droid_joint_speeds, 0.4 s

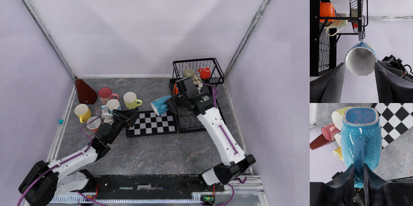R joints 26 89 103 -67 0 84, 323 -101 305, 54 28 -79, -65 -46 -60, 15. L joints -37 69 28 41 -8 -89, 310 56 248, 87 -49 -1, 1 0 100, 48. Camera -94 -40 981, 53 0 -85, 0 -100 0

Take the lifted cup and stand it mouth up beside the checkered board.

[0.05, 0.08, 0.13, -0.04, 0.00, 0.07, 1.00, 0.00, 0.00, 0.00, 0.00, 0.00, 0.00, 0.45]
